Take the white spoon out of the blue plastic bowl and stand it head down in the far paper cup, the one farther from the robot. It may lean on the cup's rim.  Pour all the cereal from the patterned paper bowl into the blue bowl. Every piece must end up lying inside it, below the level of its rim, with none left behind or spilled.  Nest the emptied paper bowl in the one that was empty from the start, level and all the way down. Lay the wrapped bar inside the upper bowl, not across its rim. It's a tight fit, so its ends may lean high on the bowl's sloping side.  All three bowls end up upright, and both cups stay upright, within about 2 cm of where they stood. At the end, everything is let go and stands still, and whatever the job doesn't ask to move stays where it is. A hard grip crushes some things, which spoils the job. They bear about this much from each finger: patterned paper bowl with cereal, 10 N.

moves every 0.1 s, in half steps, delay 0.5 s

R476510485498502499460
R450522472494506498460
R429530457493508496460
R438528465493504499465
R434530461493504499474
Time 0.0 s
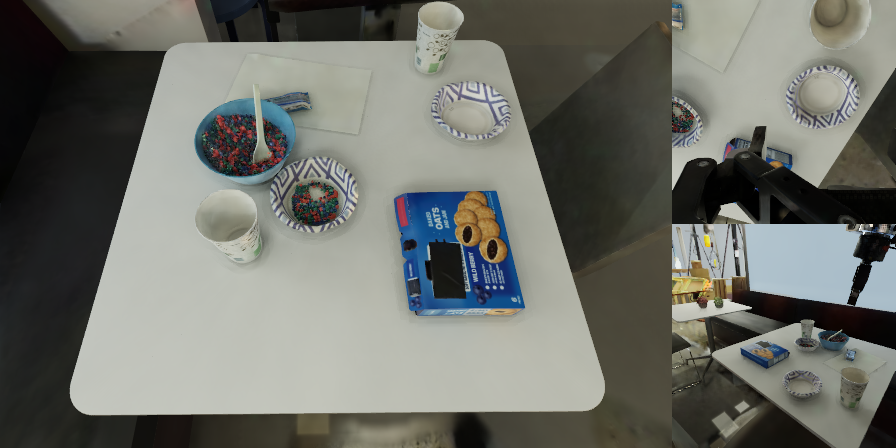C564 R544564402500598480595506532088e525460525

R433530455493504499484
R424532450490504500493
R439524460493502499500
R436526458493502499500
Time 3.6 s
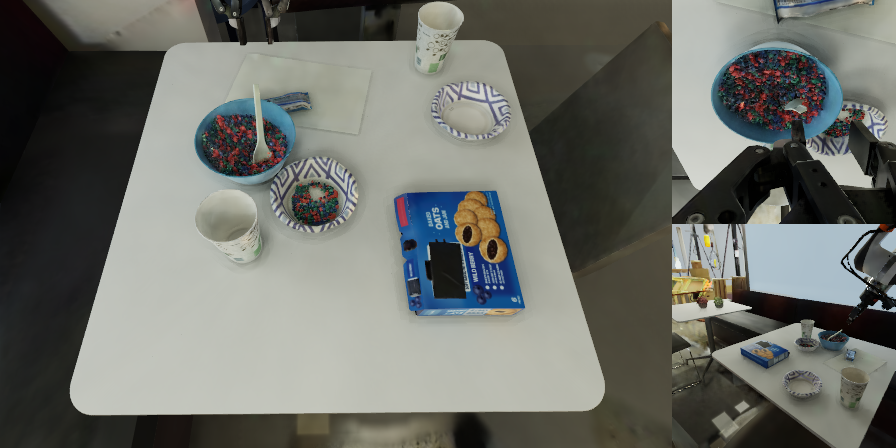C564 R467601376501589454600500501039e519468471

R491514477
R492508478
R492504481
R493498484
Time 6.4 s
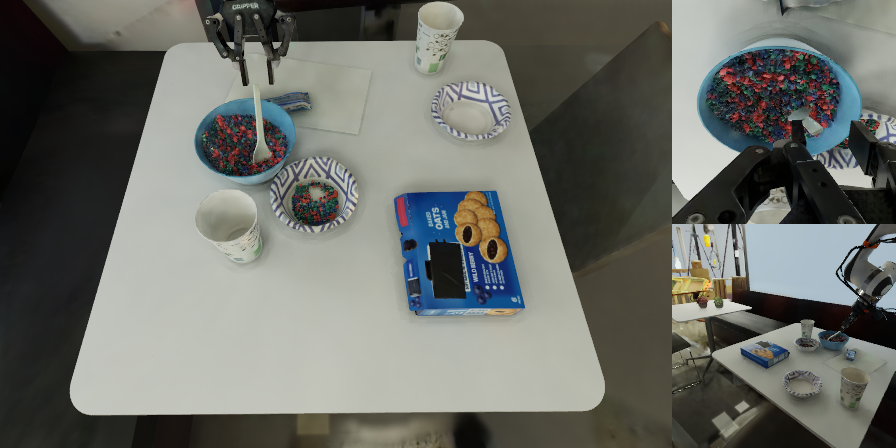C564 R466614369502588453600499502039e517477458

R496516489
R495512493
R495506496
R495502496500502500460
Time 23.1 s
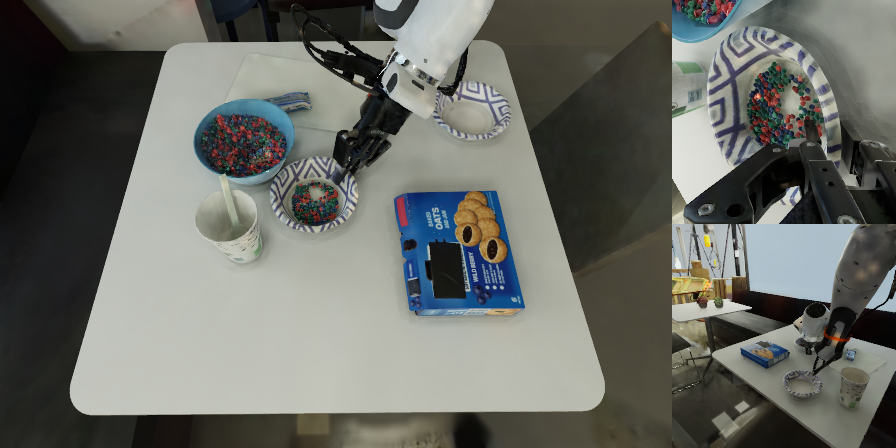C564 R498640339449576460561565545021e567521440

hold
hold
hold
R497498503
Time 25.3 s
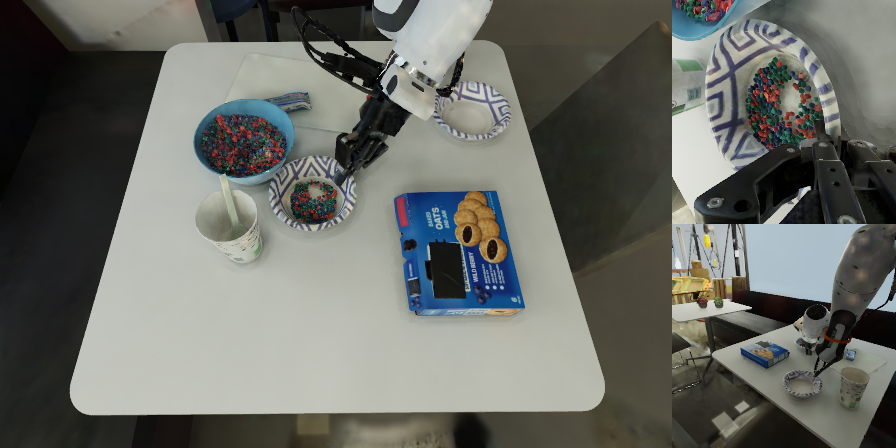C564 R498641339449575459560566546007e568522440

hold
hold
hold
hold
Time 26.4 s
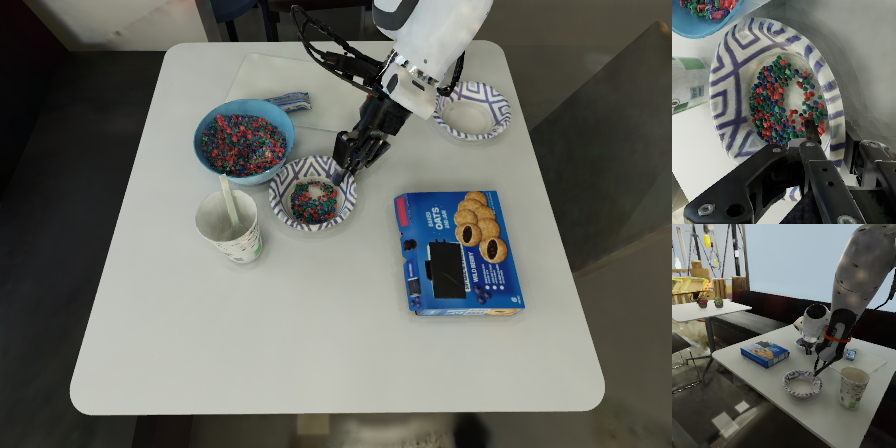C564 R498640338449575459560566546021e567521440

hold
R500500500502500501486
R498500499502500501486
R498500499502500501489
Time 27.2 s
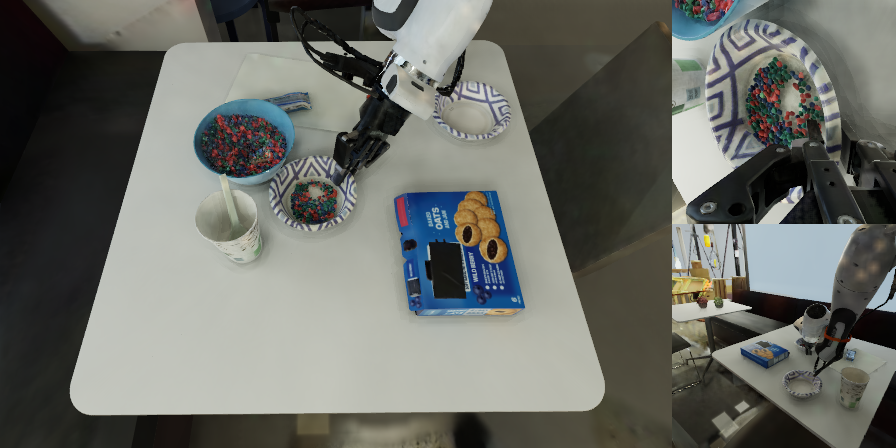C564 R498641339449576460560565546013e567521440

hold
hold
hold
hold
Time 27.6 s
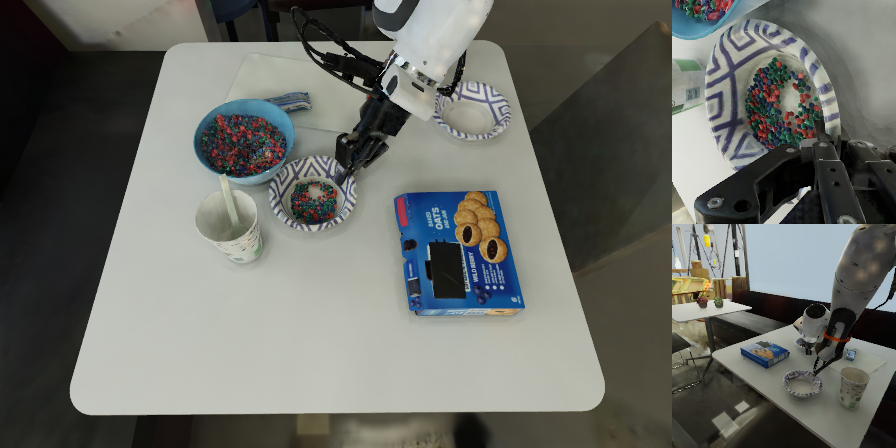C564 R498641338449576460560565547007e567521440

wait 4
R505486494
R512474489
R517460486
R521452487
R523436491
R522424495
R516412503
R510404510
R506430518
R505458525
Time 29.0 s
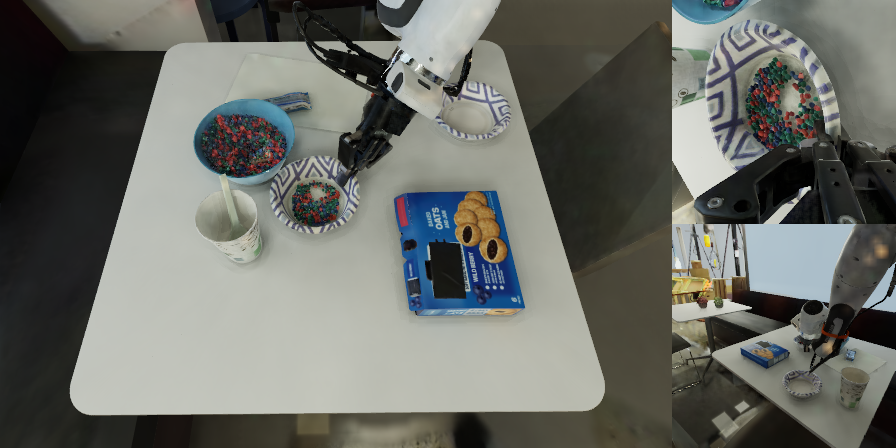C564 R500636336449576460560565546007e567519441

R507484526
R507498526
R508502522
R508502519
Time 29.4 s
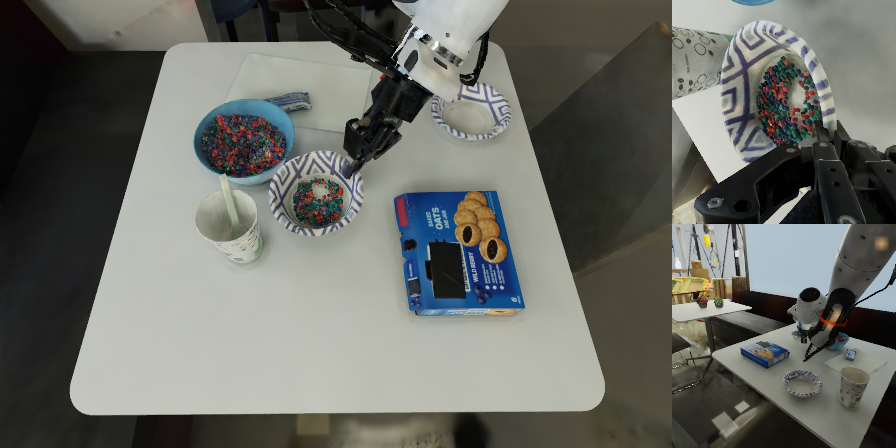C564 R501624332448575459559566546007e568512443

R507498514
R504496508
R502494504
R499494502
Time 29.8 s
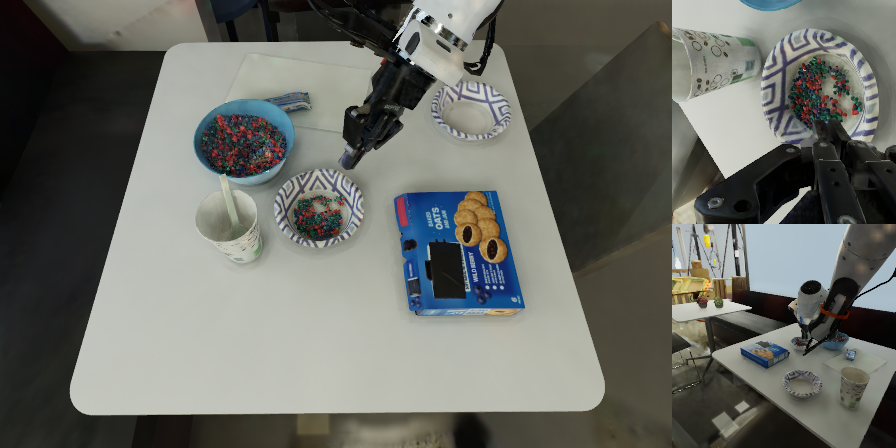C564 R501621333449576460560565546007e567508445

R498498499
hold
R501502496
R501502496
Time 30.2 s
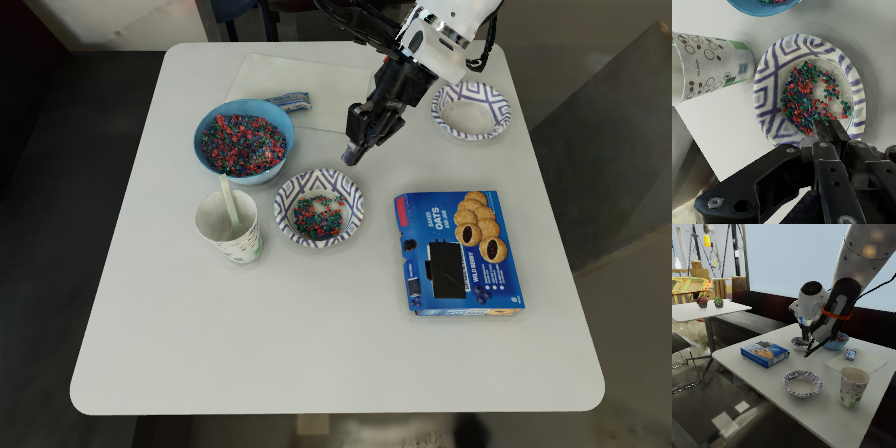C564 R502621335449576460560565547007e568508446

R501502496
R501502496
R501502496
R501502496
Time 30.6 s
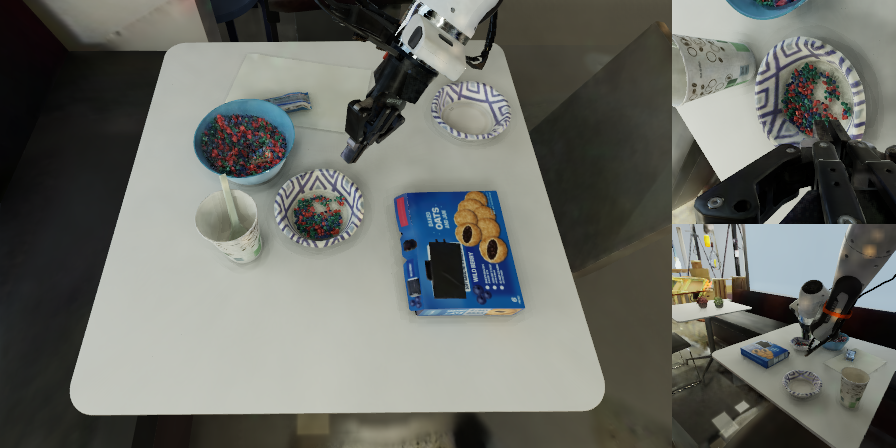C564 R502620336449576461560565547007e568507446

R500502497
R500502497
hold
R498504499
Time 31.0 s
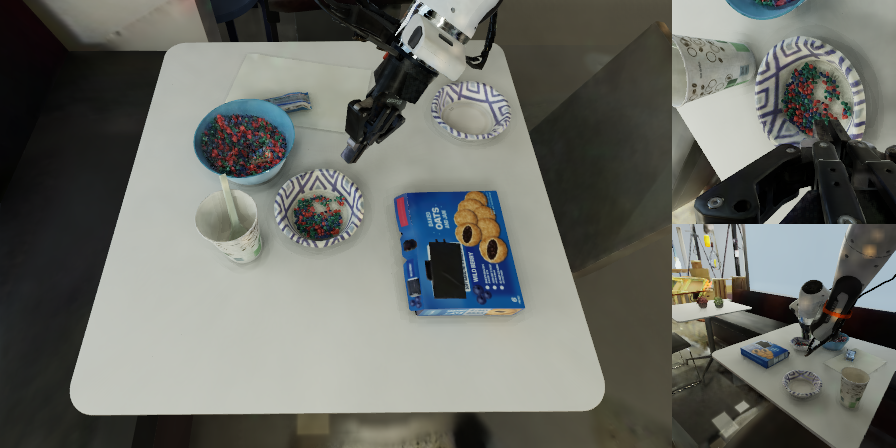C564 R502620336449576460560565547007e568507446

R498504499
R498504499
R498504499
R516518503499502502514
R529528506499504502514
R539536509499506502511
R533528507
R517528501
R503526497
R494524492
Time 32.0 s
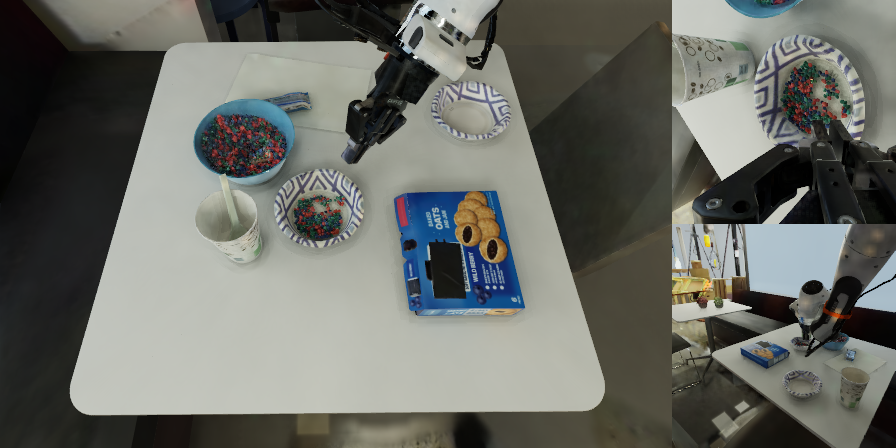C564 R503621336449576460561565546014e569507446

R493524489
R496524486
R499522486
R499522486
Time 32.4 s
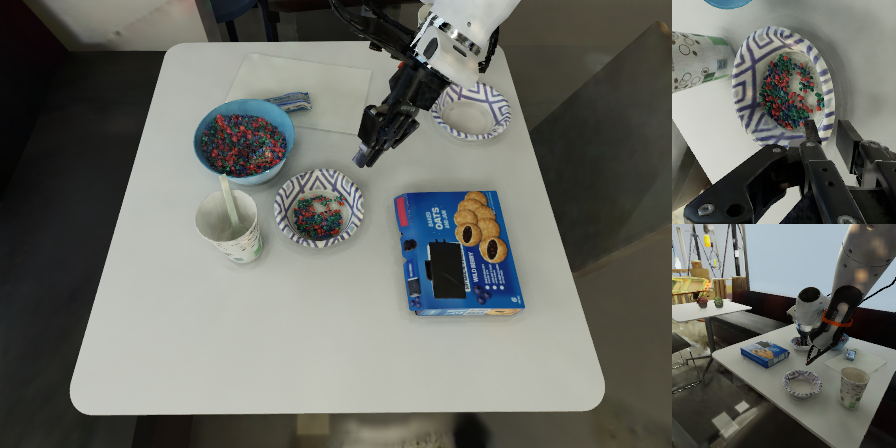C564 R508626338448576460561565545021e572511447

R499520486
R499514486
R499510486
R500506487
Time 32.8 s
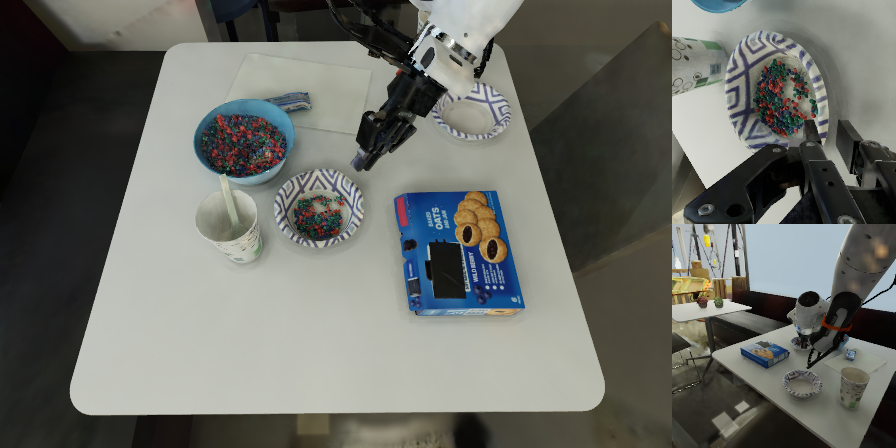C564 R507629338447576461560566545021e572513446

R500504487
R502502488
R500502490
R499502492
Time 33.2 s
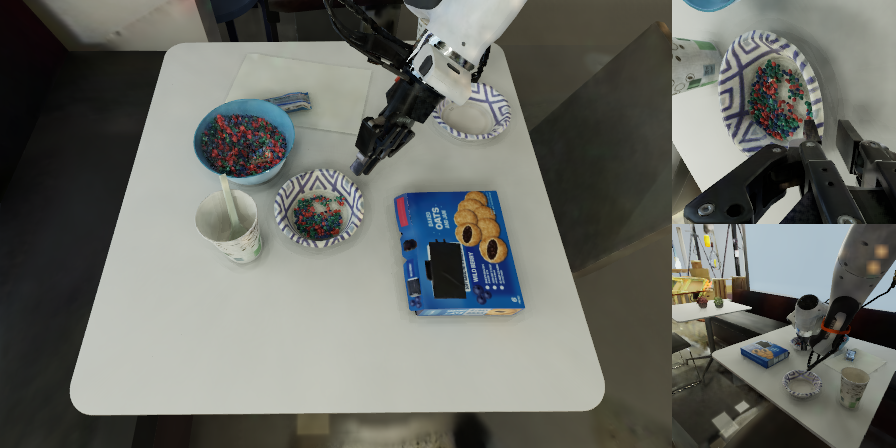C564 R507632337447575461560566545021e572515445

R499502494
hold
hold
hold
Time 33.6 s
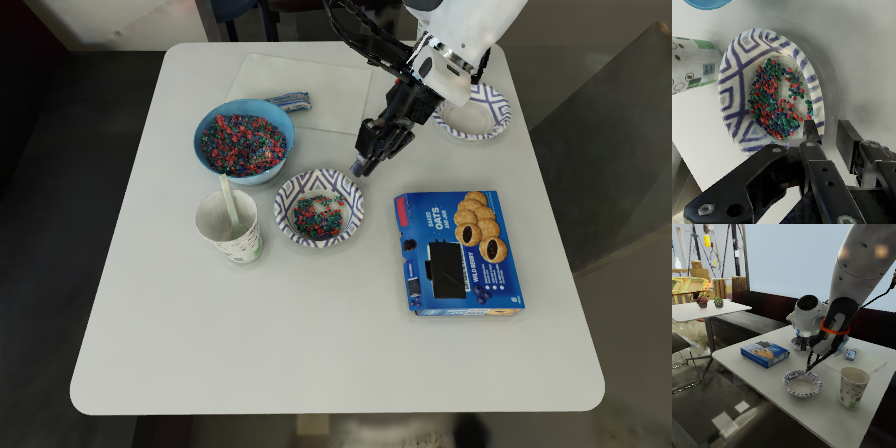C564 R507632337447575461561566545021e572516445

hold
hold
hold
R496508499
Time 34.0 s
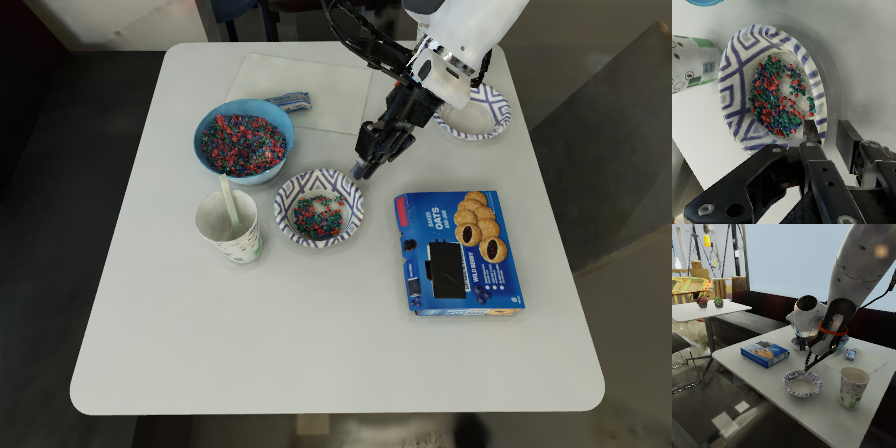C564 R507632336447575461562566543021e572517445

R491516495
R485524490
R480530486
R479530485
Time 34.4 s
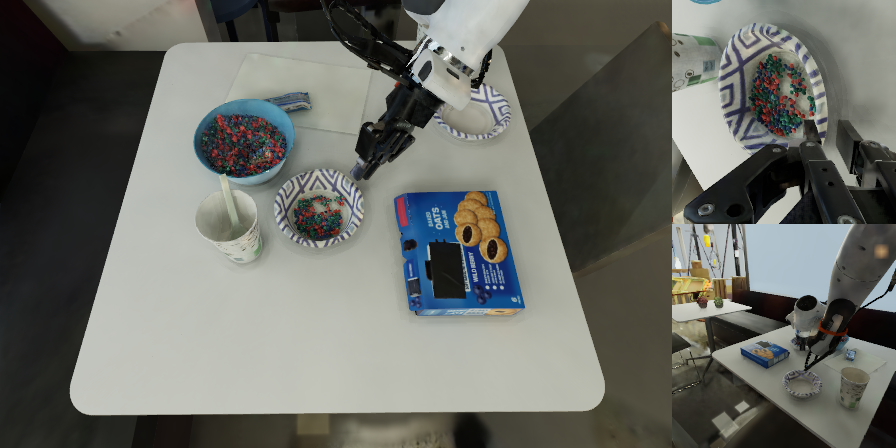C564 R507632336447575461561566544021e572517445

R480526483
R486522483
R491514485
R493512486
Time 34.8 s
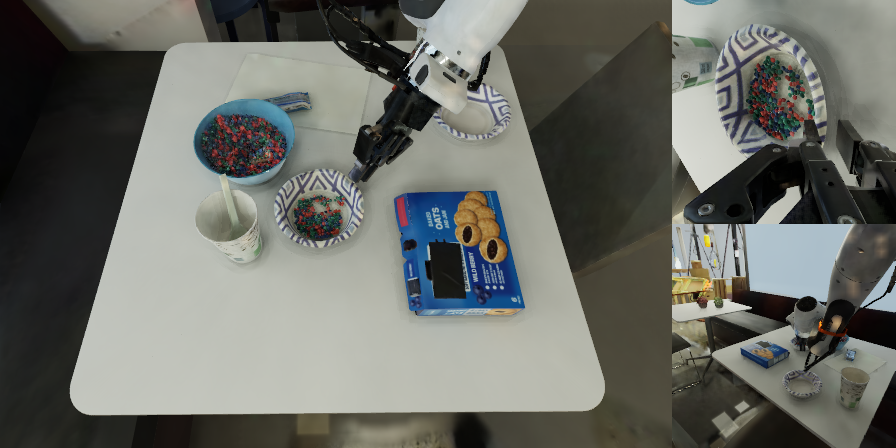C564 R506634335448576461561565544021e571518444

R495512488
R492514488
R489516488
R492512491
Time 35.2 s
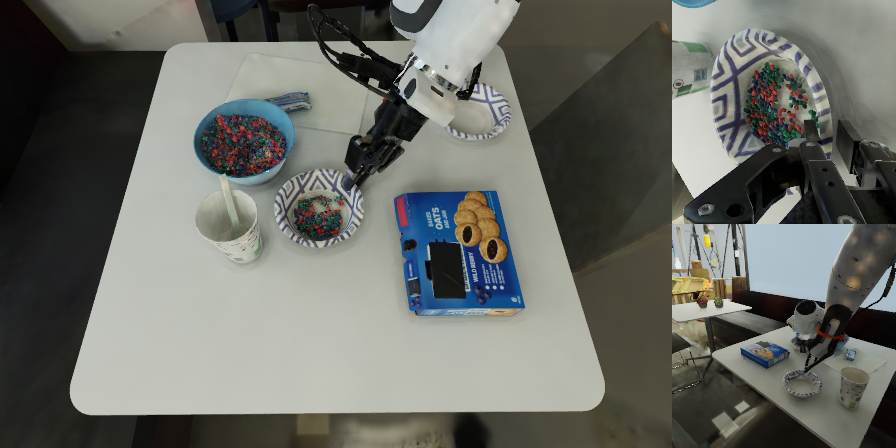C564 R503638334447576462562565544021e569521441

R495508491
R499504494
R502502494
R503502497
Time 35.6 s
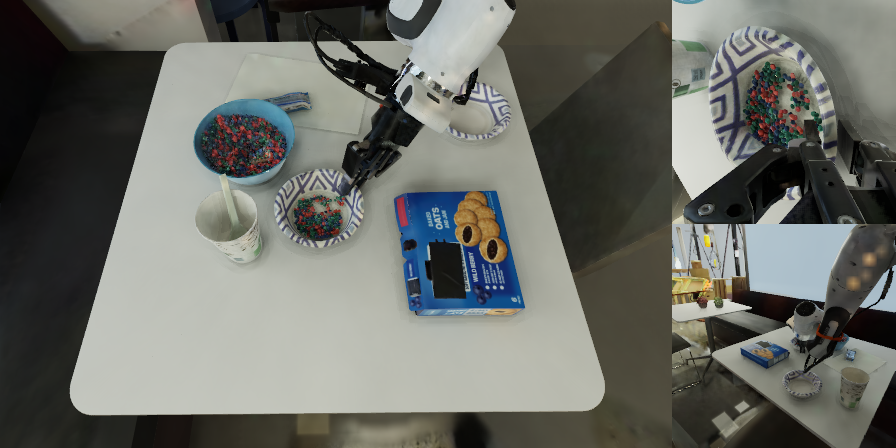C564 R501639333447576462562565544021e568523440

R503502497
hold
R500500497498500499486
R500500497498500499486
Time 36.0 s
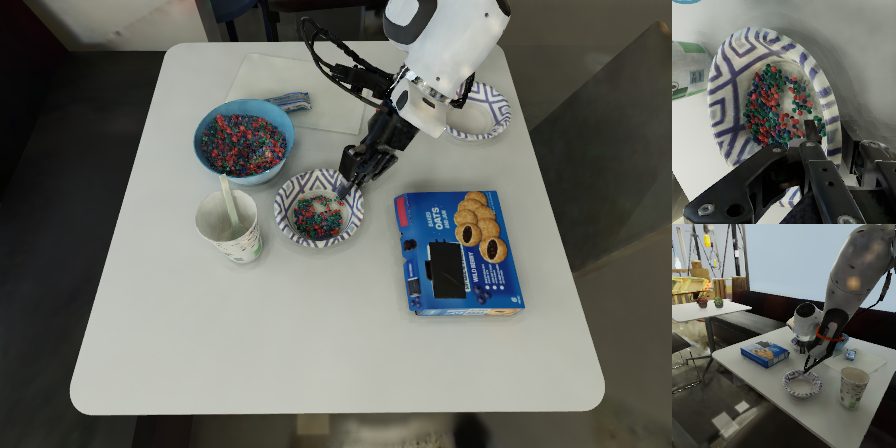C564 R500641332447576462562565544021e567524439

R500500497498500499489
hold
hold
hold
hold
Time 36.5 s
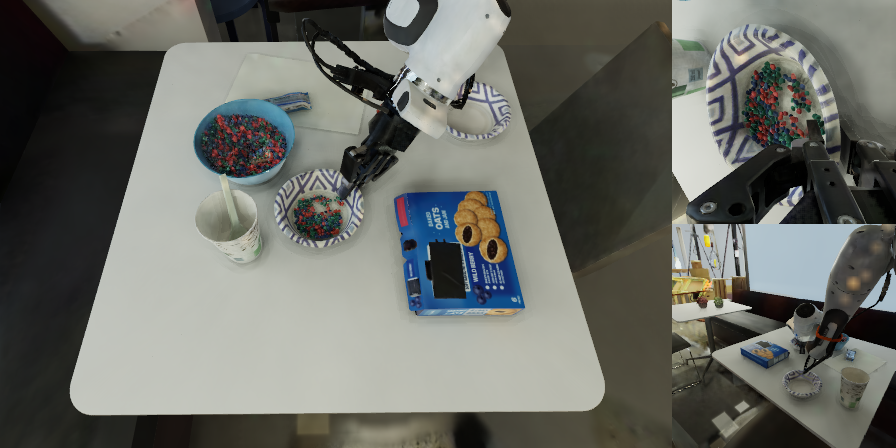C564 R501641332447576462561565544008e567524439

hold
hold
hold
hold
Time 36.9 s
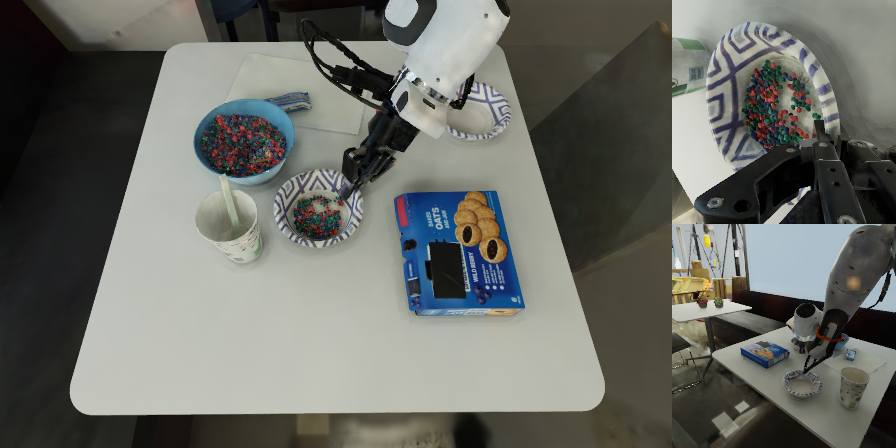C564 R501641331448576461561565544007e566524439

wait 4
R500480503
R502462501
R503436503
R503414505
R505388512
R509374523
R507402532509502502500
R508438538510502500500
R507470539510502500500
R501488537509500502500
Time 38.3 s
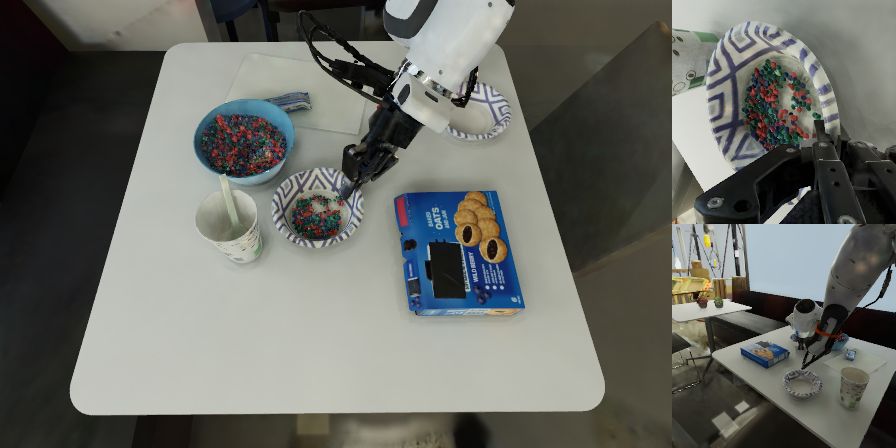C564 R501633328448575458562566542007e566520440

R499494533509500502500
R498492527509500502500
R501488521506500502500
R501486514
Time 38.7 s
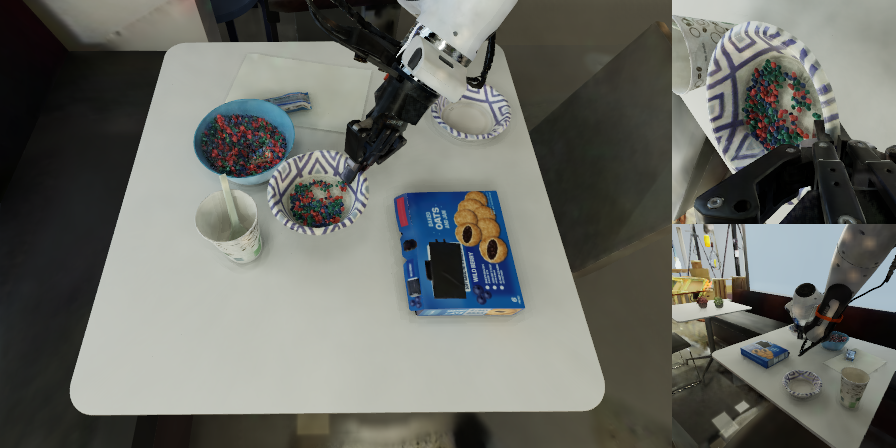C564 R502622328448575458562566541007e567512443

R501488508
R502494504
hold
R497502497
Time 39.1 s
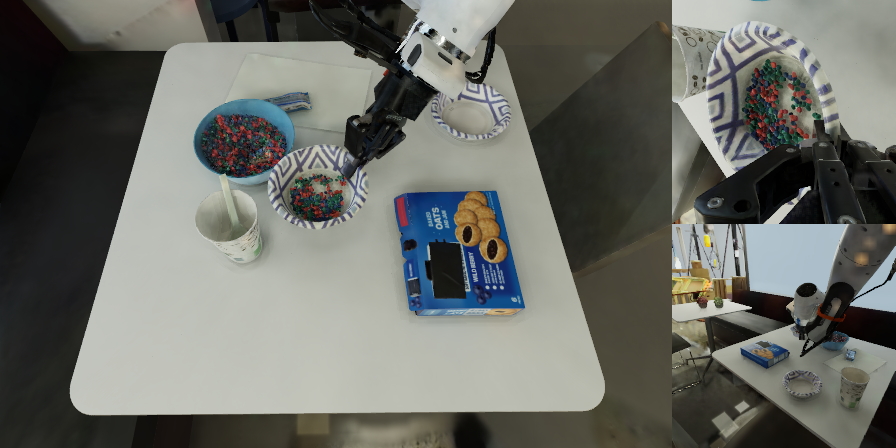C564 R501622330448575460562566543007e567511444

R498504496
R498504496
R498504496
R498504496
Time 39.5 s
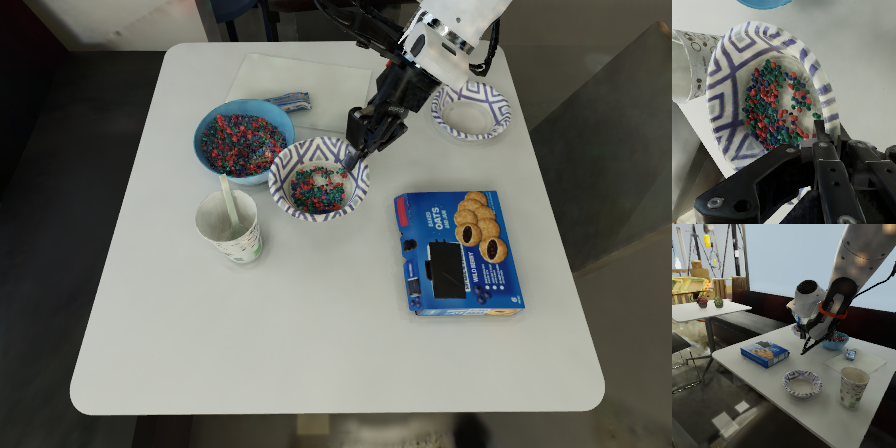C564 R502620332447576461562565544007e568509445

R498504496
R498504496
R498504496
R498504496
R498504496
R499502494
R499502494
R499500494
R501500493
R501500493
R501500493
R501500496
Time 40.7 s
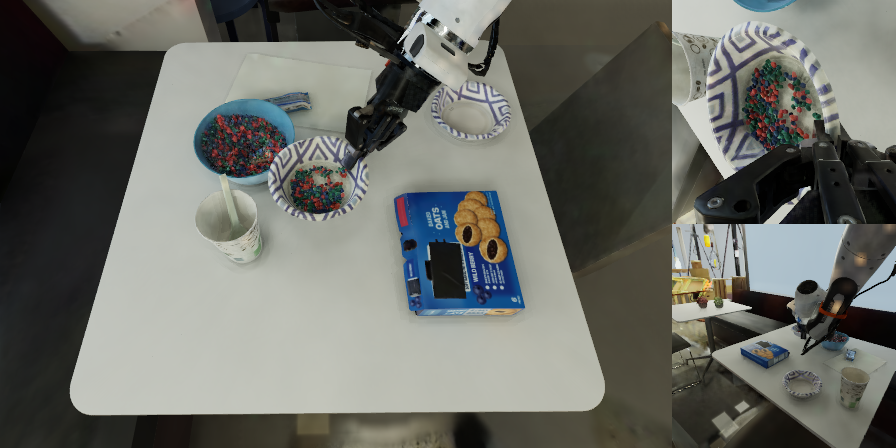C564 R502621333447576462562565544007e568509445

hold
hold
hold
hold
R482492522504494501500
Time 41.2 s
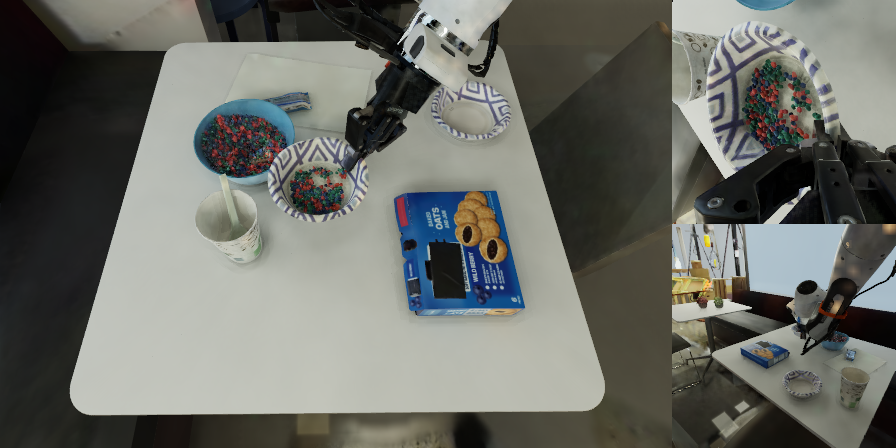C564 R502621332447576461561565544007e568509445

R462484543509490502500
R461484548510488500500
R451476566513486500500
R452468577514482499500
R466468573513484497500
R465468580515484497500
R464470587517482498500
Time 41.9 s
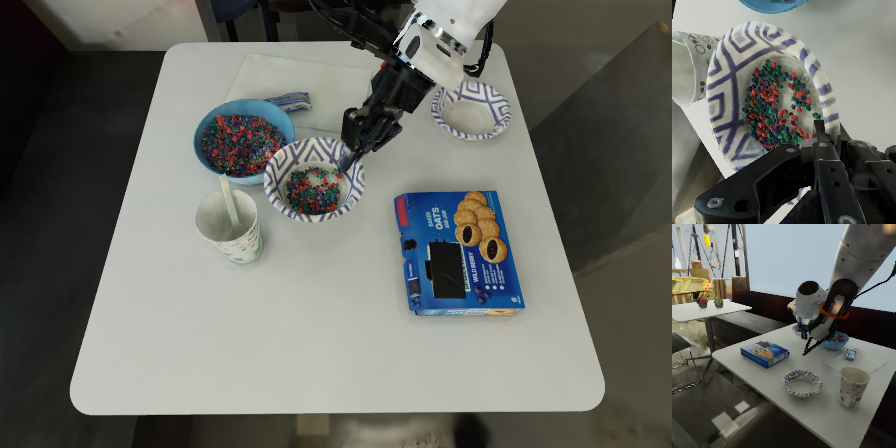C564 R499621333447575461560566546007e567509444

R471474580515484497500
R464476584515482497500
R460476589517480496500
R461478585515482497500
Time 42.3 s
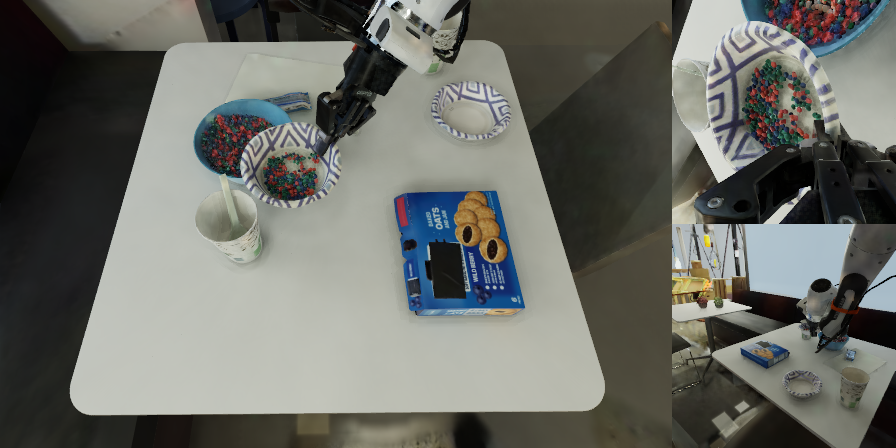C564 R490618339447575461555565552007e563504445

R457476589515482497500
R459476591515480497500
R466480586515480497500
R463480589517480496500
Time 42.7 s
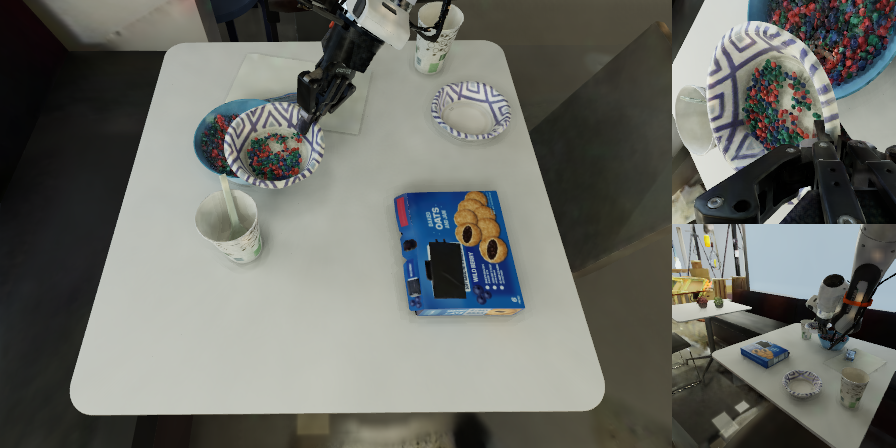C564 R483616348449577462550563560007e558497446

R462480590517480496500
R467480584514480496500
R465478583515480497500
R469478581515480497500
